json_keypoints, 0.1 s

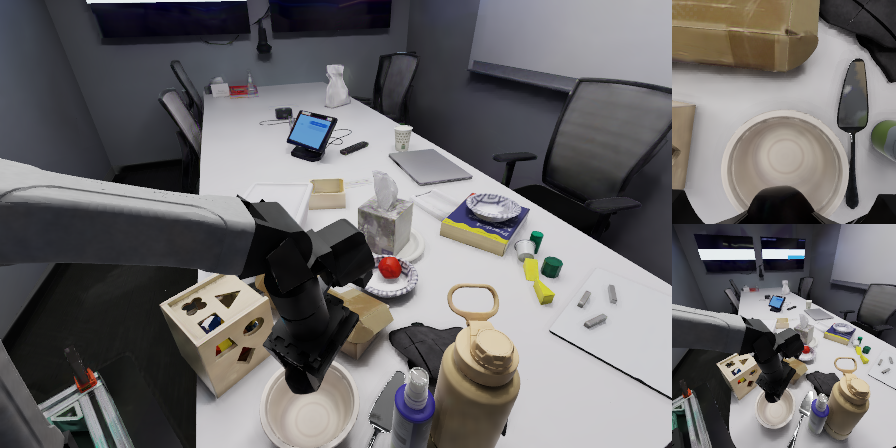R 299 -84 131, 25 9 -96, 19 -98 -5, 43. Camera 135 -328 561, 60 60 -52, 69 -72 -4
{"arm": {"points": [269.9, -95.8, 246.5, 293.5, -53.3, 132.3, 305.3, -115.4, 129.2]}}

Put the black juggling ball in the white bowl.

{"arm": {"points": [264.2, -95.3, 244.5, 286.9, -54.1, 130.3, 298.5, -111.9, 127.0]}}
